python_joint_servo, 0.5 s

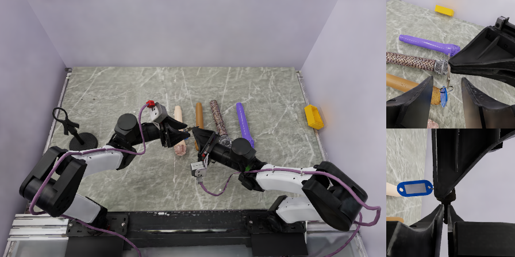R joints 46 75 19 51 -15 -88, 262 -24 200, 49 87 -7, 8 3 100, 6. L joints -30 85 31 54 43 -11, 272 9 199, 29 -96 1, -94 -28 17, 37. Camera -181 9 964, 51 -3 -86, -2 -100 3
right.servo_j([0.798, 1.302, 0.338, 0.884, -0.267, -1.534])
right.gripper.move(0.006)
left.servo_j([-0.521, 1.477, 0.539, 0.950, 0.746, -0.184])
left.gripper.move(0.037)

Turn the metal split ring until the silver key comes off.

right.gripper.move(0.000)
left.servo_j([-0.612, 1.408, 0.439, 0.943, 0.623, 0.540])
